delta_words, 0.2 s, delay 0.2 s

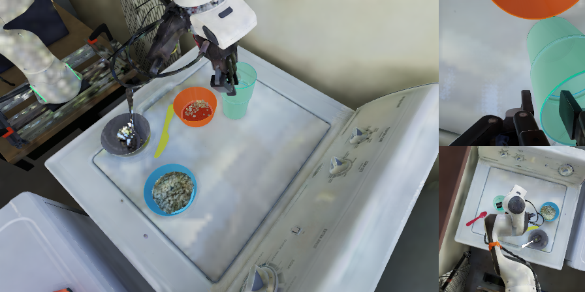R 26 392 353, 25 97 1, 19 -6 98, 28. Camera 544, -1 89 45, 100 1 0

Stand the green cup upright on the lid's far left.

R right 6 down 14 near 3 tipnear 1 cw 1 tipright 1 close 1
